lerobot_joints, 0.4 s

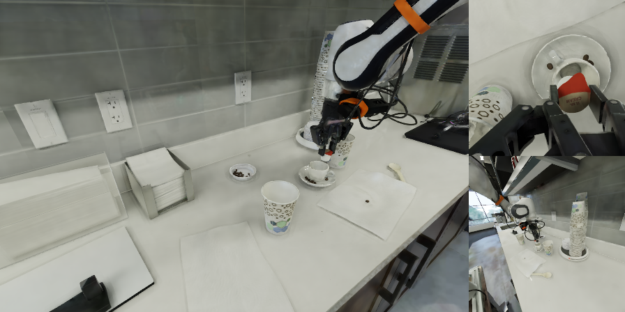R joints 6 6 -14 -132 1 140 12, 523 -75 112, 3 0 -100, 35 94 1, 36. Camera 231 544 447, 67 -56 -48, -66 -75 -3
{"j1.pos": 5.8, "j2.pos": 5.8, "j3.pos": -14.0, "j4.pos": -132.1, "j5.pos": 1.0, "j6.pos": 139.9, "j7.pos": 12.4, "grip.pos": 41}

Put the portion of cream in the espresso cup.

{"j1.pos": 6.3, "j2.pos": 9.2, "j3.pos": -13.4, "j4.pos": -128.0, "j5.pos": 2.2, "j6.pos": 137.3, "j7.pos": 14.4, "grip.pos": 40}
